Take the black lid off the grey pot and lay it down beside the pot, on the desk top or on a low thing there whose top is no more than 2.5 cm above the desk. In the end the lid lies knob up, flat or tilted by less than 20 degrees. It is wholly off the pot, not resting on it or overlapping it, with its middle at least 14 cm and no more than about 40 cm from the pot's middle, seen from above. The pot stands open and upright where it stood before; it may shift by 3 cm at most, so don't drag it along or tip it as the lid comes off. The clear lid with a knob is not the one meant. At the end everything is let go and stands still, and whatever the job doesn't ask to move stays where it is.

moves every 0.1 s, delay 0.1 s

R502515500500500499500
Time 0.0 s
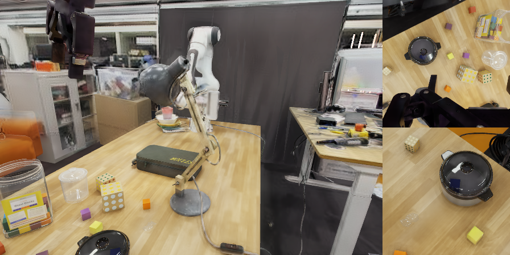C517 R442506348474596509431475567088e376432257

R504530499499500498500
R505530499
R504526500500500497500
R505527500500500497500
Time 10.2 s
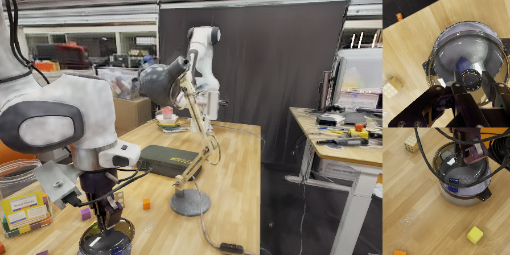C517 R453594346500600500427500568030e402438300

hold
hold
R513498506
R527497511
R523499509
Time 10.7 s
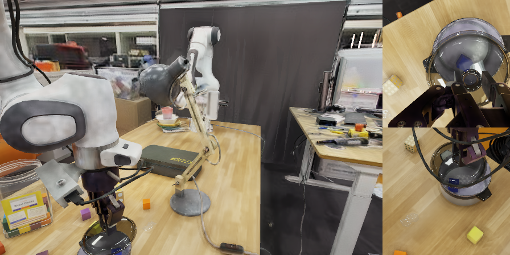C517 R456594348500600500427500568030e403438301

R522501508
R524501511
R534500515
R521501509
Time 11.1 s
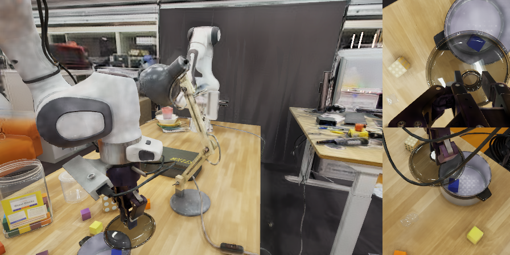C517 R467594352500600500427500568030e407441305

R518503509
R523506511
R535508514
R521506509
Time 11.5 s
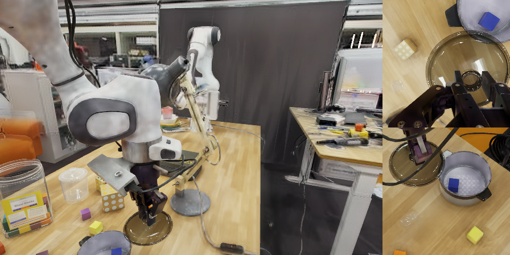C517 R477595356500600500427501568030e412445309

R514512508
R514521508
R523529510
R515518507
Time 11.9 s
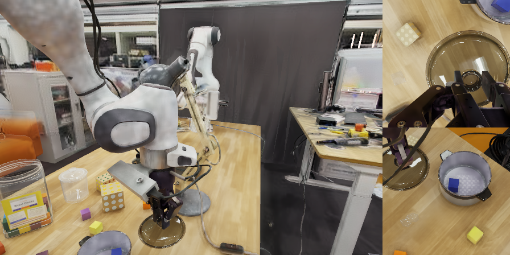C517 R485602359500600499427500568030e418452314

R505512505
R499514502
R501521500
R503518502
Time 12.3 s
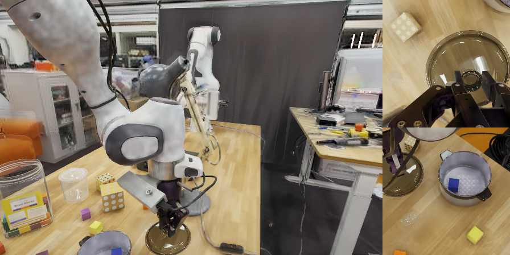C517 R488609360500600499427500568030e423458318

R502509503
R501507502
R501508501
R501509501
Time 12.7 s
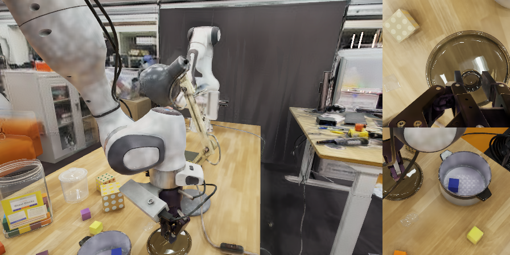C517 R488614360500600499427500568030e425461320

R500507502
R500506501
R501507501
R501505501
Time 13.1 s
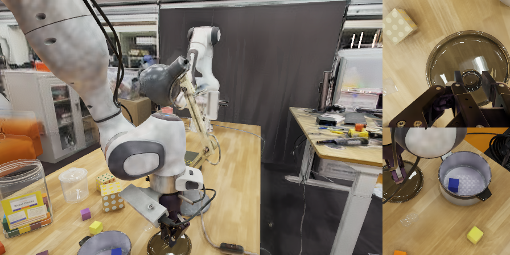C517 R488617360500600499427500568030e426463320

R500502501
hold
hold
hold
R500501501500500500532
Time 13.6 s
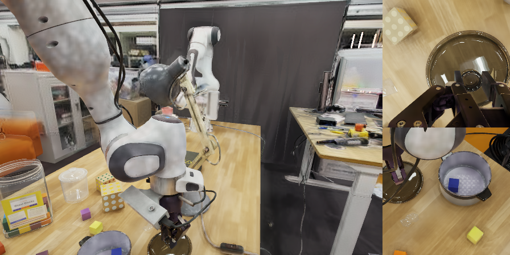C517 R488618361500600499427500568030e427464321

R500501501500500500532
R500501501500500500540
R501499500500500500540
R501488500500500500540
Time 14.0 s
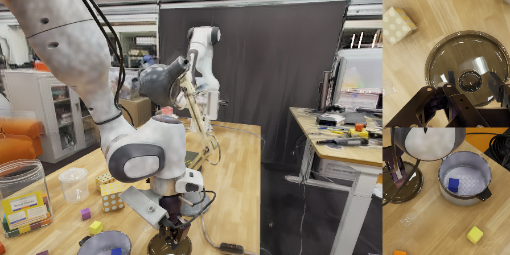C517 R488618361500600500427500568051e427464321

R500477499500500500532
R498462499500500500523
R497456498499500500515
R498458498499500500506
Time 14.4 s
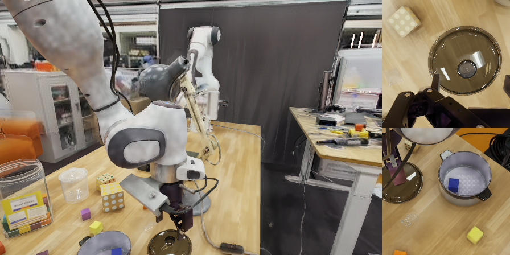C517 R489607361500600501427500568085e423458317

R499463497
R499482497
R498496498
R499504499
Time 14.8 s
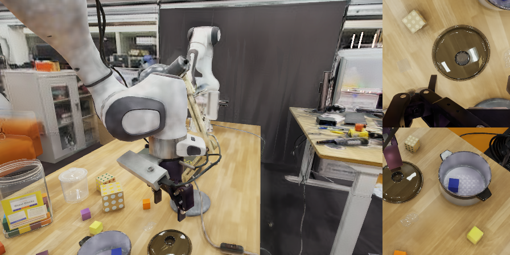C517 R488595361500600500427500568088e417450312

hold
hold
hold
hold
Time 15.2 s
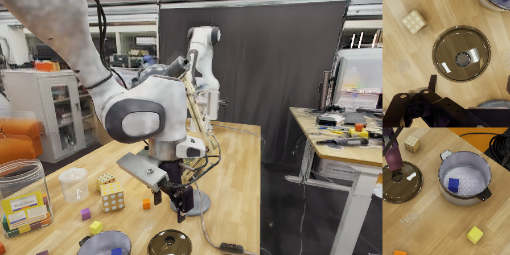C517 R489596361500600500427500568088e418451313

hold
hold
hold
hold
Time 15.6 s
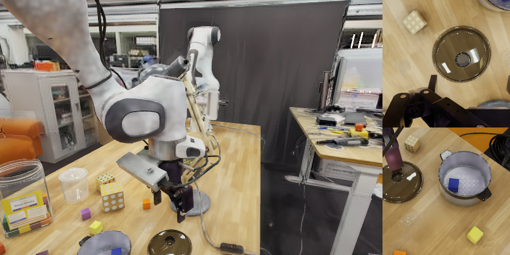C517 R488595361500600500427500568088e418451313

hold
hold
hold
hold
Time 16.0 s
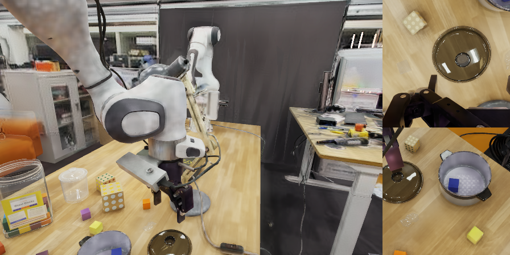C517 R488595361500600500427500568088e417451313

hold
hold
hold
hold
